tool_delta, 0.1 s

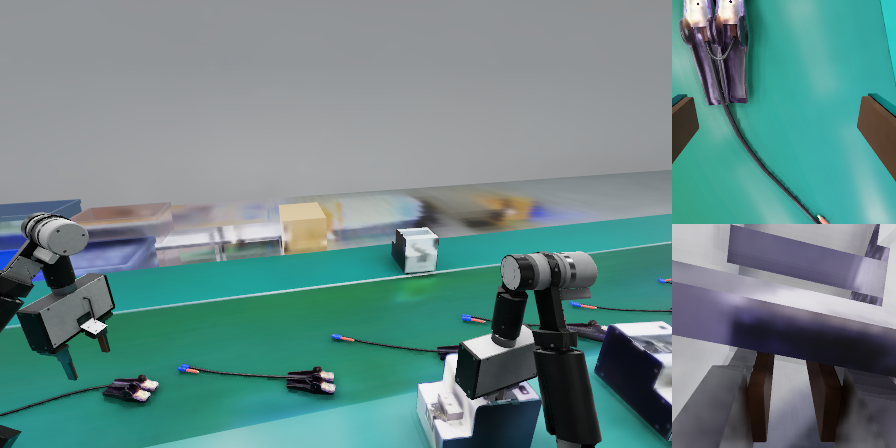R 273 532 439, 0 100 0, 95 0 32, 12. L -524 480 533, 0 100 0, -17 0 -99, 70. Base. Camera 626, -1 34 94, 100 2 0

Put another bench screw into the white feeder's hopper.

R500500500500500500499 L500500500500500500499 B500500500
